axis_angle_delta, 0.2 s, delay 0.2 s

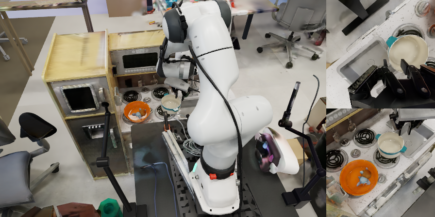R 554 37 198, -4 2 -100, 54 84 0, 38. Camera -404 236 1169, 67 -7 -74, -10 -99 0

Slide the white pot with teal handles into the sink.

position: -0.1 -0.1 -2.1; rotation: -0.98 0.19 -0.01 0.4; gripper: 3.8
